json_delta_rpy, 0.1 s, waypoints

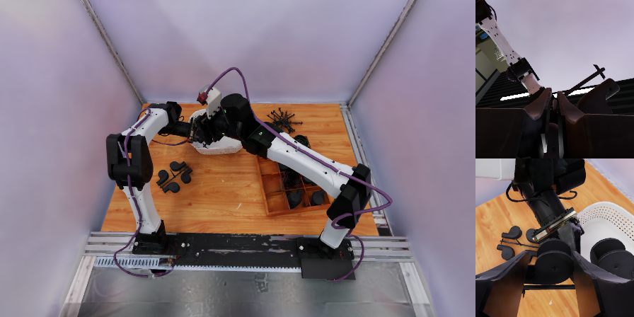R 325 132 314, 51 80 -32, 84 -54 -2, 50. L 355 109 244, -7 -98 -21, 90 -15 41, 4. Camera -110 -2 853, 51 3 -86, 2 -100 -2

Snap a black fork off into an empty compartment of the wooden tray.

{"right": {"position": {"x": -0.7, "y": -3.4, "z": 3.7}, "rotation": {"roll": 0.5, "pitch": 0.2, "yaw": -0.3}, "grip": 0.55}, "left": {"position": {"x": -0.1, "y": 0.0, "z": 0.2}, "rotation": {"roll": 0.0, "pitch": -0.2, "yaw": -0.5}, "grip": 0.00}}
